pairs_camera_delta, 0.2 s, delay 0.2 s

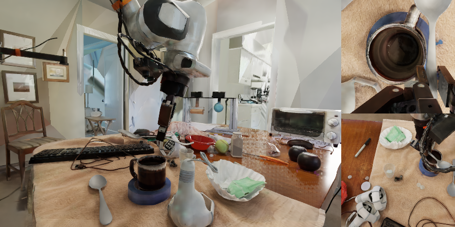R -25 59 449, -26 97 1, 7 0 100, 13. Camera 242, 2 -100 -9

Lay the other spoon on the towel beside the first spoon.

position x=-55 y=+5 z=-43 rotation rx=-1.6 ry=+15.3 rz=+0.6 grip=-13
